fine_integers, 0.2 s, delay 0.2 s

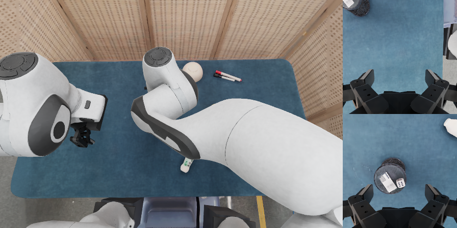R 457 89 182, -1 1 -100, -99 -13 1, 85. L 315 289 301, -5 -1 -100, -100 -2 5, 85. Camera 181 18 880, 34 5 -94, 11 -99 -1
45716,8934,18179,-23567,20705,215,8494,31469,28934,30062,22138,-21709,-431,8491

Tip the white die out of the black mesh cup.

46247,9541,17348,-23582,20688,22,8494,31497,28913,30038,22132,-21700,-447,8491
